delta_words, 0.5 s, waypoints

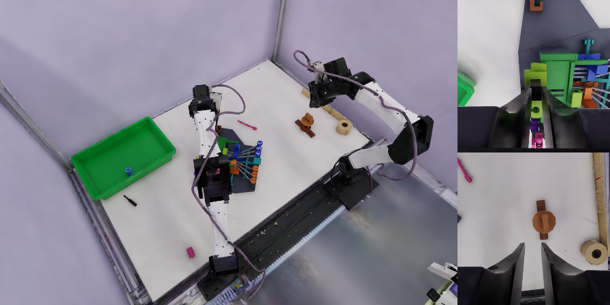R 337 848 805, -31 76 57, 88 0 48, 21. L -79 900 696, 8 87 48, 98 2 -20, 14. Camera 1055, 0 83 55, 100 0 0

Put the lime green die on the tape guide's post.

R left 1 up 1 away 1 tipaway 0 close 1 L down 1 away 4 tipaway 1 cw 1 close 14
